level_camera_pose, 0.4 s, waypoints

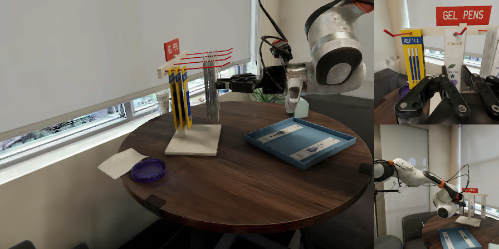R 78 180 690, -98 3 20, 20 2 98, 32. Camera 386, -4 39 92, 100 9 0
R520545423402503520520502598032

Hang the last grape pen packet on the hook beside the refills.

R520544423402500520520501598000
